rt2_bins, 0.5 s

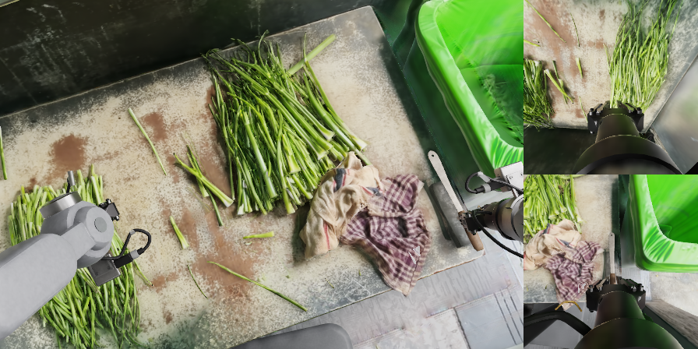R 335 -442 51, 27 4 -96, 13 -99 0, 20. L 480 270 102, 38 11 -92, -28 96 0, 19. Camera 136 20 1163, 32 -7 -95, -21 -98 0

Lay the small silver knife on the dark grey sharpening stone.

0 129 128 115 128 129 128 236 128 128 128 128 128 128 202
